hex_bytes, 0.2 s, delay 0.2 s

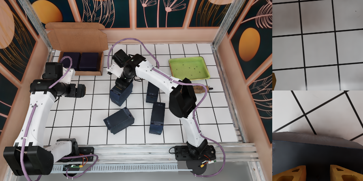R -79 812 505, -33 93 15, 45 1 89, 23. L -314 752 429, 3 89 45, 100 0 -7, 91. Camera 939, 0 87 49, 100 0 0

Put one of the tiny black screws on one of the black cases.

80A7FD7EE800800800BEA800800800800800800034
